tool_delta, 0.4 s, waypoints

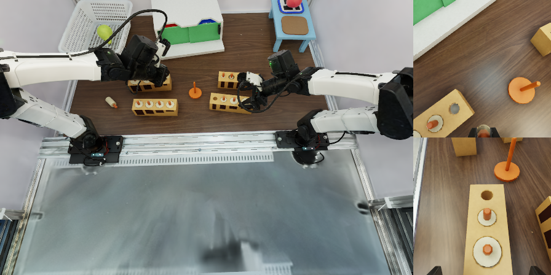R 136 661 450, -77 64 8, 12 2 99, 71. L -157 603 520, 38 72 58, 84 -1 -54, 9. Camera 746, 0 92 39, 100 0 0

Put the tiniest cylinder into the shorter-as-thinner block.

R505501496500498502501 L492461529527505477491
